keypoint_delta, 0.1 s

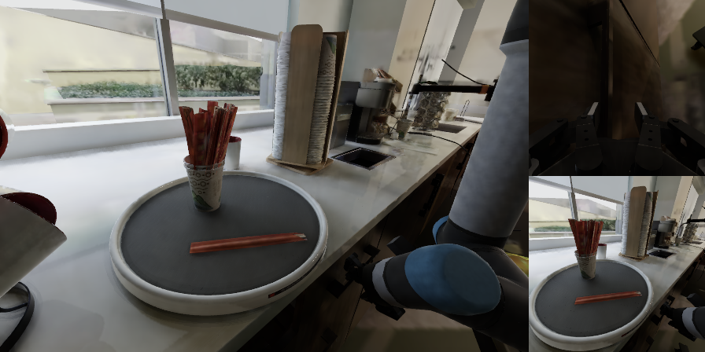R 242 433 346, 3 81 59, 58 46 -67, 40. Camera 309, 2 41 91, 100 -4 0

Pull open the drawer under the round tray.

R509502488499498502504502496
